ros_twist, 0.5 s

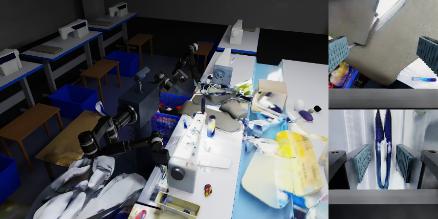R 443 -352 20, 10 15 -98, 99 12 11, 36. L 343 496 202, 30 0 -95, 62 -76 20, 84. Base. Camera 943 -1360 1285, -37 74 -56, 89 45 0

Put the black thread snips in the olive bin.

right_twist: {linear: {x: -0.002, y: -0.001, z: -0.003}, angular: {x: 0.00, y: 0.01, z: -0.01}}
right_gripper: {position: 0.030}
left_twist: {linear: {x: 0.000, y: 0.000, z: 0.000}, angular: {x: 0.00, y: 0.00, z: 0.00}}
left_gripper: {position: 0.084}
cmd_vel: {linear: {x: 0.000, y: 0.000}, angular: {z: 0.000}}
